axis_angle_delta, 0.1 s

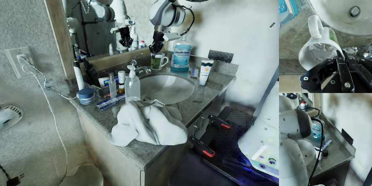R 664 -200 113, 25 1 -97, 1 100 1, 7. Camera 85 544 382, 60 -62 -51, -72 -69 0

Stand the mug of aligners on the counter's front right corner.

position: -0.2 -0.2 0.8; rotation: -0.70 0.43 -0.58 0.7; gripper: 0.0
